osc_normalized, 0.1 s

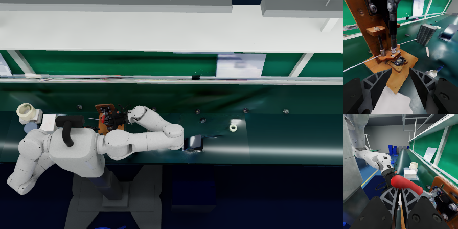R 240 -54 265, -6 96 -27, 100 6 -2, 0. L 247 6 99, 50 -63 -60, -74 -66 8, 53. Camera -487 -469 1817, 45 0 -89, 1 -100 1

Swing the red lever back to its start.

[0.048, 0.005, 0.081, 0.000, 0.000, 0.000, 1.00, 0.000, 0.000, 0.000, 0.000, 0.000, 0.000, -0.20]
